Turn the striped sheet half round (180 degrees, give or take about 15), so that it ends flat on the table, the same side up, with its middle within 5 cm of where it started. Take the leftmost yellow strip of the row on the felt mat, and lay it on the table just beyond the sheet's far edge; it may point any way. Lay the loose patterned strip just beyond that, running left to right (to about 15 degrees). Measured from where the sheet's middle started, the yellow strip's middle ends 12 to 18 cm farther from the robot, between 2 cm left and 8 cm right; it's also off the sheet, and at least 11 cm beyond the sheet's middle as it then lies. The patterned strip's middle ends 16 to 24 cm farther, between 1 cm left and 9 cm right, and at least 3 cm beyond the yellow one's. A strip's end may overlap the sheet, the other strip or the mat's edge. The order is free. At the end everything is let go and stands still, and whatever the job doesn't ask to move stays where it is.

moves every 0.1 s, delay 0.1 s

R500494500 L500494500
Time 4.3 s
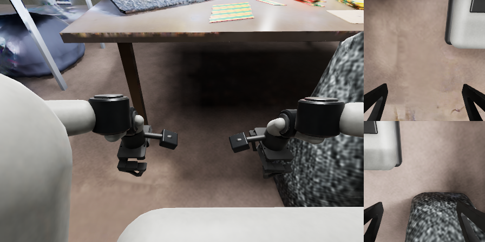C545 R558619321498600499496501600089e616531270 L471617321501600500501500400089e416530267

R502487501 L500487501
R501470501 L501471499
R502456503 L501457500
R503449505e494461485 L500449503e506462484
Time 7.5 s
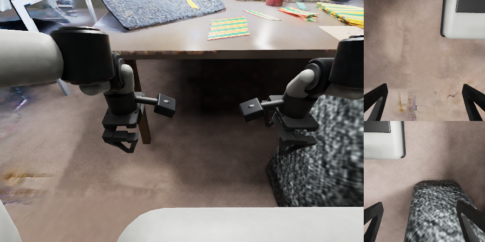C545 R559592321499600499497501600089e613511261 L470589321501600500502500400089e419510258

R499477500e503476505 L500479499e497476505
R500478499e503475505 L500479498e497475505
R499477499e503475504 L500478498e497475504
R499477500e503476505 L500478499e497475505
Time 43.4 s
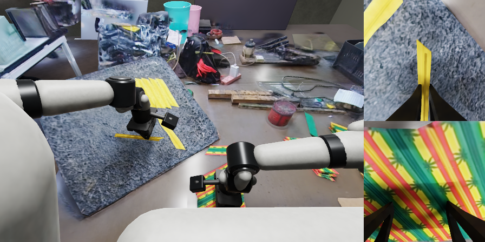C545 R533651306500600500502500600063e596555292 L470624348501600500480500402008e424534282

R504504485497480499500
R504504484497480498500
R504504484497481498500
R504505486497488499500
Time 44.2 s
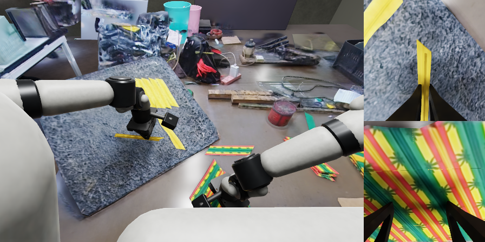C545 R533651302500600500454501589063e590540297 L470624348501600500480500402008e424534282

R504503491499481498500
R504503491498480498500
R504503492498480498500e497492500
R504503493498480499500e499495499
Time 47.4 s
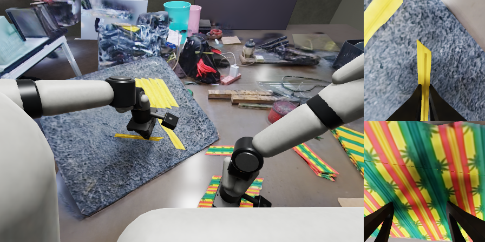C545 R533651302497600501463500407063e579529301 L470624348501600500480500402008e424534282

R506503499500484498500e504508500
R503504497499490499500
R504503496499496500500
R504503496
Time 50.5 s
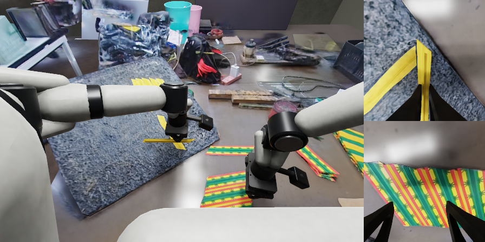C545 R554631309499600500477500403063e591512287 L500627347500600500493500400008e440545297

R552471516500505499500 L568513492499497499500
R552470518500505499500 L567517492
R551471516503506498500 L566520494
R529477516502501499500 L541512495
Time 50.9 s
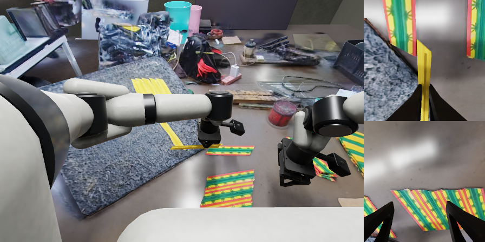C545 R576622314500600499469499405063e593503277 L525634346500600500498500400008e459555305

R517480513502500500500 L539510493
R512487502497500502500 L522504498
R519483504499502500500 L535507496
R513486502496501502500 L528501495
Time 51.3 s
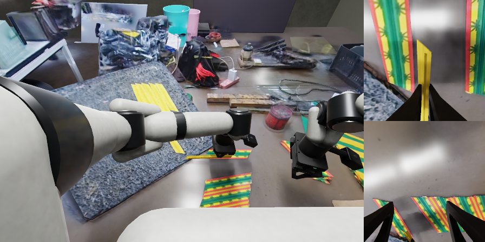C545 R584624319502600503467503406063e593503278 L537648345499600500498499400008e474566304

R512487503497500502500 L528505494
R510489501497500502500 L527509495
R505491500497499501500 L517512497
R500493499 L514509494
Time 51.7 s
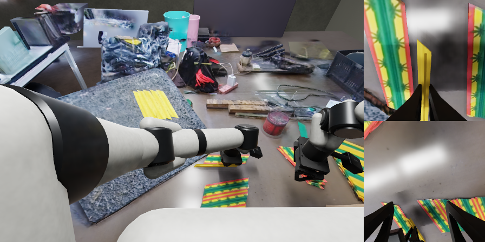C545 R590631321501600502465502406063e594509281 L545665344499600500498500400008e487574301

R496495497 L508504498
R496498498 L504505500
R497500498 L503503500e502504500
R497500498 L501502499e500505500
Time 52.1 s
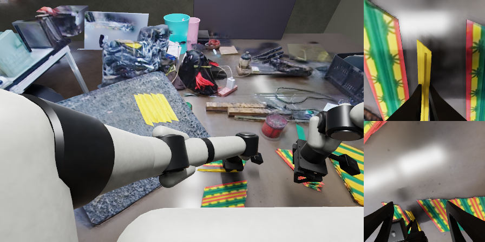C545 R590633321501600500466501406063e594510283 L547671344499600500497500400008e492576298

R498499499 L501501498
L502499498
L502499498
L502499498
L502499499
L502499499
L502499498
L501499499
L500499499500499500529
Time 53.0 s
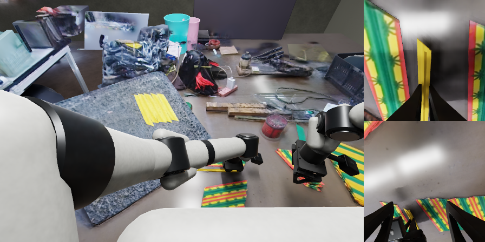C545 R590633320501600500466500406063e593511283 L548672344499600500497500400008e493577298

L500500499500499500529
L500499500500499500520
L499497502
L498498502
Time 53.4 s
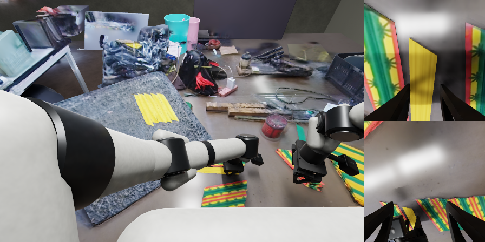C545 R590633320501600500466500406063e593511283 L548672343500600499498499400035e493577298

L499499501
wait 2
L499498501
L499496501
L500494500
L502486500
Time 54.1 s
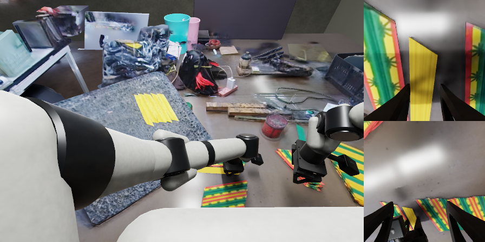C545 R590633320501600500466500406063e593511283 L548672343500600499498499400035e492577298

L499481500
L490475498
L483471497
L468472496
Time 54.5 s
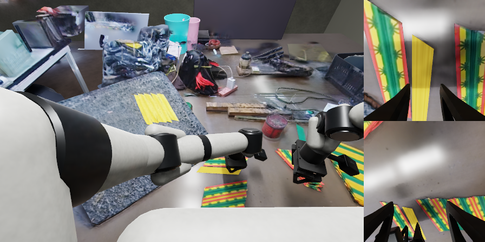C545 R590633320501600500466500406063e593511283 L548663343502600500498500400035e486575300

L456474495
L444476492
L438476491
L437476490
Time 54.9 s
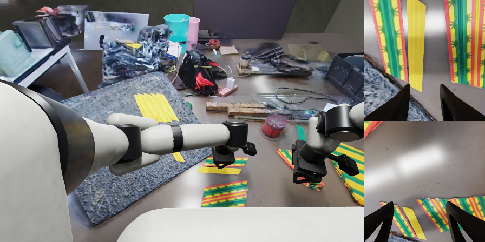C545 R590633320501600500466500406063e593511283 L533652340502600500498500400035e467570301

L438476490
L439476490
L439476489
L446479490
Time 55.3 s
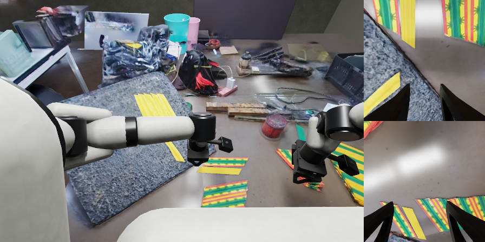C545 R590633320501600500466500406063e593511283 L510642336501600500498500400035e446561297

L453481491
L469486493
L479490494
L491495496
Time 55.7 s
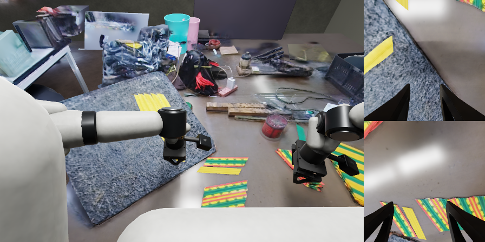C545 R590633320501600500466500406063e593511283 L494636334500600500499500400035e433552291

L498497496
L500499497
L500500497
L500499497
L500499497
L500499498
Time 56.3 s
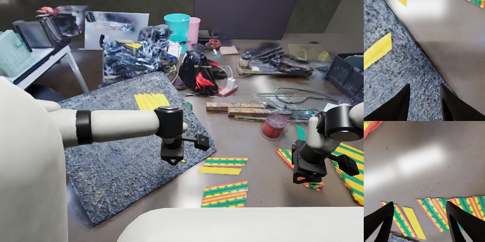C545 R590633320501600500466500406063e593511283 L493635333500600499499499400035e432551290

hold
hold
hold
hold
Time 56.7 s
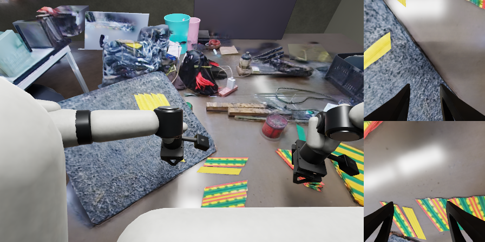C545 R590633320501600500466500406063e593511283 L493635333500600499499499400035e432551290

hold
hold
hold
hold
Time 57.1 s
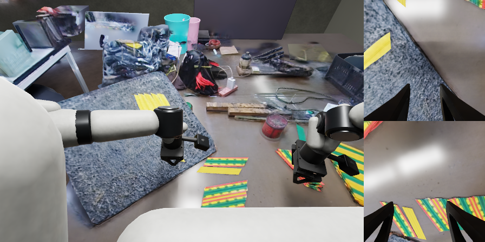C545 R590633320501600500466500406063e593511283 L493635333500600499499499400035e432551290

hold
hold
hold
hold
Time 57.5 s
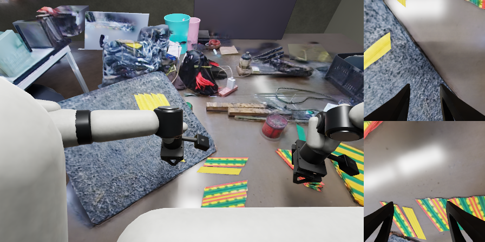C545 R590633320501600500466500406063e593511283 L493635333500600499499499400035e432551290

done
